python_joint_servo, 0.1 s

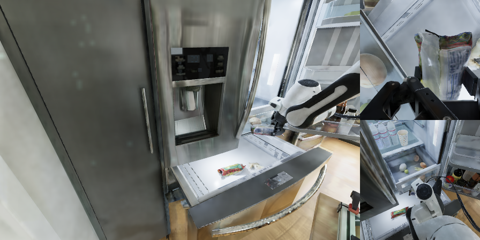R joints -53 -1 14 -145 -17 168 -57, 436 -353 326, 27 -32 -91, -49 77 -42, 59. Camera 278 554 768, 65 -62 -43, -70 -72 -2
arm.servo_j([-0.932, -0.022, 0.241, -2.529, -0.300, 2.932, -0.989])
arm.gripper.move(0.059)

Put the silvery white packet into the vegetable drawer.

arm.servo_j([-0.887, -0.243, 0.214, -2.503, -0.104, 2.701, -1.110])
arm.gripper.move(0.019)
